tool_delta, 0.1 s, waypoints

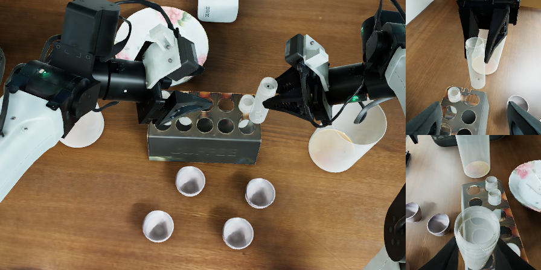R 139 644 336, -88 48 6, 14 15 98, 28. L 20 596 323, 89 42 15, 17 -3 -98, 54. Camera 856, 4 92 38, 100 -4 0

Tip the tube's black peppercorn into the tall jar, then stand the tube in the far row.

R484484430476532565495 L457530413519492494513
